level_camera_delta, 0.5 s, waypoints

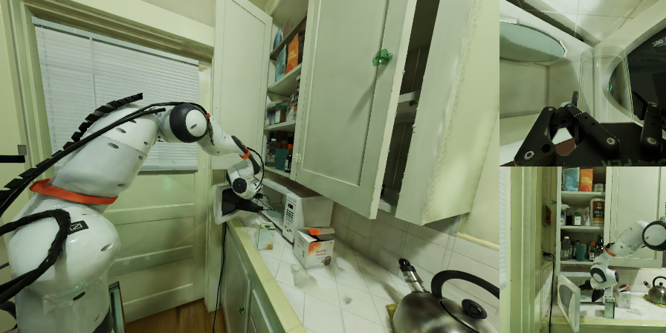R 47 322 928, 23 44 86, -96 -1 27, 76. Camera 496, 1 13 99, 100 -7 0

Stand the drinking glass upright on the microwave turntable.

R550540540501518499459
